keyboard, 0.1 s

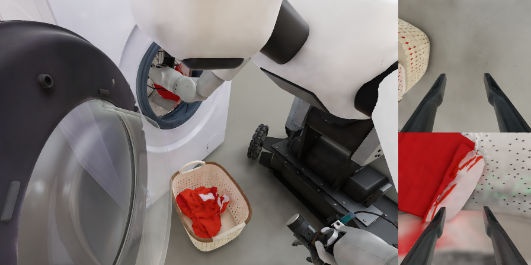R -100 300 815, 32 27 91, 18 -96 22, 41. L 267 543 195, -10 95 29, 69 28 -67, 41. Camera 738, 0 62 78, 100 0 0

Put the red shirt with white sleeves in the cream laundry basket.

R> f1
